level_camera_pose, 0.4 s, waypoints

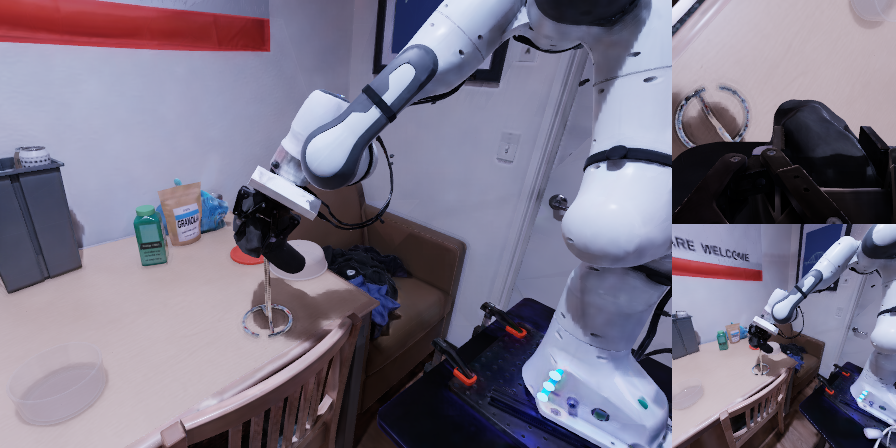R -163 362 689, -47 88 0, -88 -47 0, 58. Camera 664, 2 42 91, 100 -6 0
R459590422453588500412453500058

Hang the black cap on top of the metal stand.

R460600422451587501413451500020
